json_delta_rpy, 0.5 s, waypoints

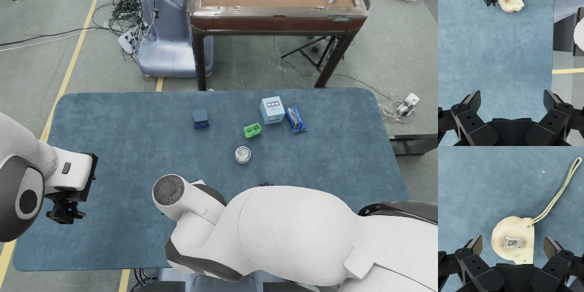R 312 136 50, -1 0 -100, -87 -49 1, 85. L 317 354 296, -5 1 -100, -100 2 5, 85. Camera 193 28 871, 41 0 -91, 1 -100 0

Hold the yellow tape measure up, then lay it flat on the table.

{"right": {"position": {"x": -0.3, "y": 0.7, "z": -28.5}, "rotation": {"roll": 0.0, "pitch": -0.4, "yaw": -0.1}}, "left": {"position": {"x": 0.0, "y": -0.1, "z": 0.0}}}
